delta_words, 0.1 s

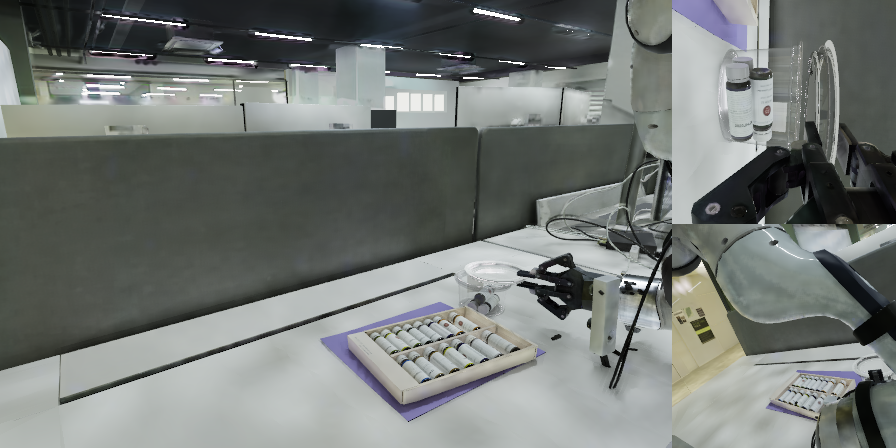R 387 313 768, -70 7 71, -4 -100 5, 13. Camera 404, -1 23 97, 100 2 0

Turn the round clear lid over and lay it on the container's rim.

R left 3 up 38 near 1 tipnear 13 cw 2 tipleft 11 close 13
